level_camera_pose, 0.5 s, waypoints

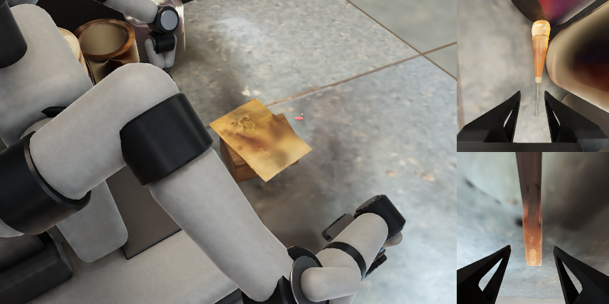R 256 878 379, 11 99 9, -58 -1 81, 74. L -226 878 872, -36 92 14, -49 -31 82, 42. Camera 947, -1 80 60, 100 1 0
R564720345511599509442499581074 L443719468464592514451469582042

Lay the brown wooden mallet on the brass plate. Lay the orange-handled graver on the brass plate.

R565719346512599510440499580075 L443720468465592515451468581042
